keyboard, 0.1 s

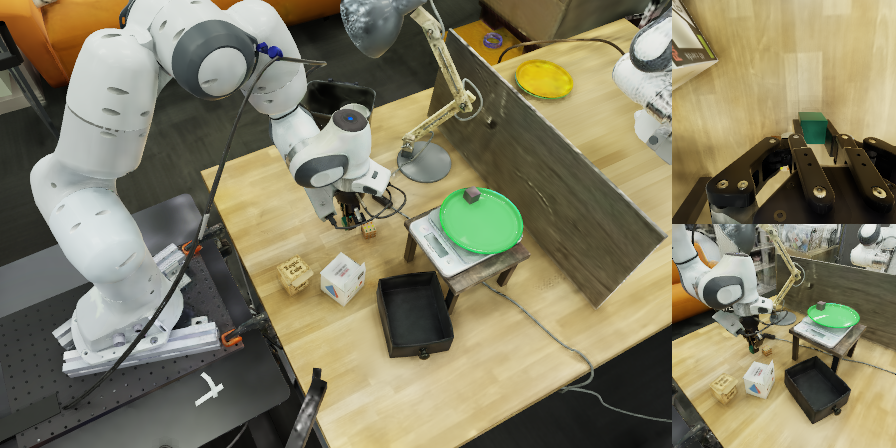R 29 1064 751, 1 100 0, -38 0 92, 26. Camera 1103, 0 82 57, 100 0 0

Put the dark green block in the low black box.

> d10 r14 s22 x25
